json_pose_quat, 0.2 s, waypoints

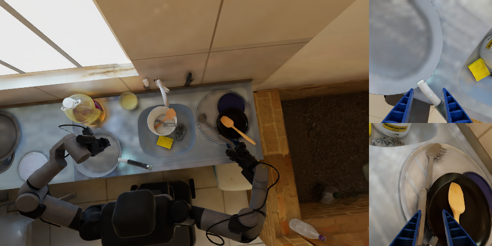R 313 -517 227, 67 34 -66, 72 -51 47, 31. L 351 188 318, 4 -7 -100, 51 -86 8, 40. Camera 280 -240 1453, 14 -2 -99, -10 -99 0
{"right": {"position": [0.313, -0.517, 0.227], "rotation": [0.041, 0.765, 0.494, 0.411], "gripper": 0.031}, "left": {"position": [0.351, 0.188, 0.318], "rotation": [0.038, 0.964, 0.264, 0.009], "gripper": 0.040}}

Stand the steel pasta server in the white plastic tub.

{"right": {"position": [0.288, -0.550, 0.215], "rotation": [-0.004, 0.814, 0.450, 0.368], "gripper": 0.030}}
